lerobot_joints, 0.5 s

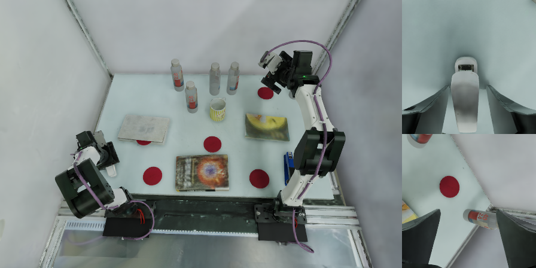R joints -3 104 96 -27 -19 -58, 523 -303 256, 80 29 -53, 60 -53 60, 87. L joints 34 75 32 -24 2 8, 196 438 17, 36 18 -92, 44 -90 0, 57. Camera -175 -24 950, 50 5 -86, 4 -100 -3
{"right_j1.pos": -3.4, "right_j2.pos": 103.6, "right_j3.pos": 96.3, "right_j4.pos": -27.4, "right_j5.pos": -19.0, "right_j6.pos": -57.6, "right_grip.pos": 99, "left_j1.pos": 34.2, "left_j2.pos": 75.1, "left_j3.pos": 32.3, "left_j4.pos": -24.0, "left_j5.pos": 2.5, "left_j6.pos": 7.9, "left_grip.pos": 66}

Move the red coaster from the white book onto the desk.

{"right_j1.pos": -3.4, "right_j2.pos": 103.6, "right_j3.pos": 96.3, "right_j4.pos": -27.4, "right_j5.pos": -19.0, "right_j6.pos": -57.6, "right_grip.pos": 100, "left_j1.pos": 34.3, "left_j2.pos": 72.0, "left_j3.pos": 34.3, "left_j4.pos": -28.5, "left_j5.pos": 2.9, "left_j6.pos": 8.1, "left_grip.pos": 67}
